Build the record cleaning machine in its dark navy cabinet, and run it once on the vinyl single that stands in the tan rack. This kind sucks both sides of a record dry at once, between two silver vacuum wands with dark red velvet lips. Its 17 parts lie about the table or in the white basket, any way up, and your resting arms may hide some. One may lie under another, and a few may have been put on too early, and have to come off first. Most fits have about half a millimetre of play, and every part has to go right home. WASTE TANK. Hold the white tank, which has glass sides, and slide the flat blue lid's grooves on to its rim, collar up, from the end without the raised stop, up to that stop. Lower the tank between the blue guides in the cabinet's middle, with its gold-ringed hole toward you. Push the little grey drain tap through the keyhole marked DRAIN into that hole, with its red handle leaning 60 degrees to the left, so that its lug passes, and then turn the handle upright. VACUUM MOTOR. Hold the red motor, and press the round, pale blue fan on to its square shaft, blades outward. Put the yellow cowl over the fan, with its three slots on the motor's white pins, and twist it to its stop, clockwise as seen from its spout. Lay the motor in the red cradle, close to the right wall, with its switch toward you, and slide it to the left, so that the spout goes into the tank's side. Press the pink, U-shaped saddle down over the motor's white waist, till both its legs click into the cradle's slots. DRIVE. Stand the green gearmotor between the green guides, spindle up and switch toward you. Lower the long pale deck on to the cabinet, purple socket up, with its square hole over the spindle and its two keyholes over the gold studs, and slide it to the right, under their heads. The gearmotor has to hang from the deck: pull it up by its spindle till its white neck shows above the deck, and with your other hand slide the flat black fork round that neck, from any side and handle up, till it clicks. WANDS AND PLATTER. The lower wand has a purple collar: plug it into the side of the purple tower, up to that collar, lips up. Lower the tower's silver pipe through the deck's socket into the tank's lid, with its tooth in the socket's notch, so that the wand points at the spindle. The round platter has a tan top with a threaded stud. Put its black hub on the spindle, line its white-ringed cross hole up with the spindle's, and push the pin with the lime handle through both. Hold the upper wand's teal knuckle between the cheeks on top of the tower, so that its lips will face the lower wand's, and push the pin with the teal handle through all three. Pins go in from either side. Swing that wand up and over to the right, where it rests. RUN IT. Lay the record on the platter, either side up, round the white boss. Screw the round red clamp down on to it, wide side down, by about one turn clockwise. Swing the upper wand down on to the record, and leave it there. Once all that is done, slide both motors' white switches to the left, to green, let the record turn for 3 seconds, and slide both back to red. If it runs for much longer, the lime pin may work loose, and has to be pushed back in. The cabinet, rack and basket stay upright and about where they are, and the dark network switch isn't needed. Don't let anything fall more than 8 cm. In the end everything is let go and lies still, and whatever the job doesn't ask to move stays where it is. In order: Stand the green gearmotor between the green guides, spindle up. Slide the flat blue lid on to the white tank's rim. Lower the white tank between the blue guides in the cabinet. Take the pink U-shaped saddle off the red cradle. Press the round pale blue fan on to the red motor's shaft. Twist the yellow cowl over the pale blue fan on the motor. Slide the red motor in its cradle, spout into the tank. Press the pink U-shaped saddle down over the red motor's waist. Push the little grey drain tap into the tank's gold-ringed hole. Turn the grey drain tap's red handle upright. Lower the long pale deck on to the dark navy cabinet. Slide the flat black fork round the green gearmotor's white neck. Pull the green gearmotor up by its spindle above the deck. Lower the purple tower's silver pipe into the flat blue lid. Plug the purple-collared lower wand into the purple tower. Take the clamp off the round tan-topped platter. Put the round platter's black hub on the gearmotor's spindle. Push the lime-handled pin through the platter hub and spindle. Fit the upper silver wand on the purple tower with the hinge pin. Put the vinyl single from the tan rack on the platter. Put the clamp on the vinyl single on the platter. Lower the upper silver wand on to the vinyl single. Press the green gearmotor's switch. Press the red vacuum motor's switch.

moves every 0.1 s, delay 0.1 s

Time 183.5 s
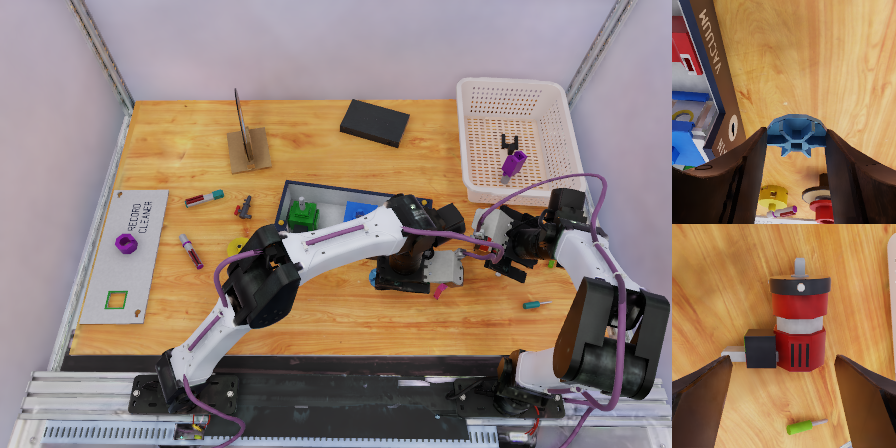C559 R587726370462581544533467589078 L523722352507600505488506401044

R499494500503498501500 L481452525506491491490
R498497500 L480450526507491490490
L482455522506492492490
L480457524506492492490
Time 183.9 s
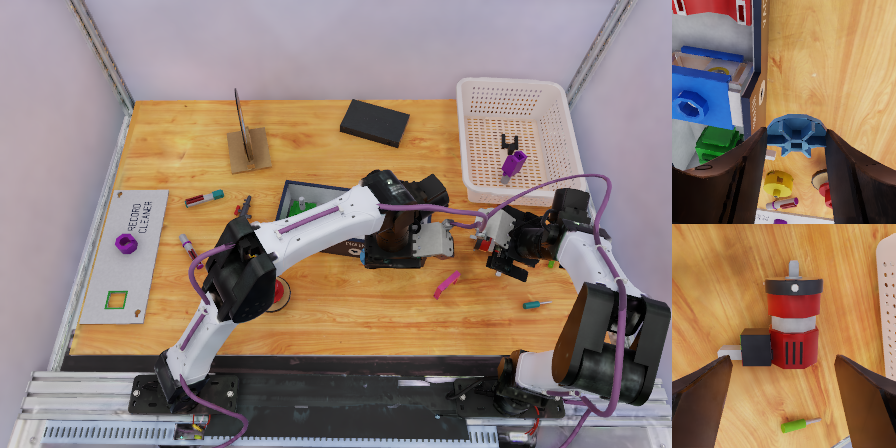C559 R586724370460579546531465588078 L518712360513599511496511401044

L478459526505491492490
L478459528506490492490
L475464533505489492490
L475468536505489492490
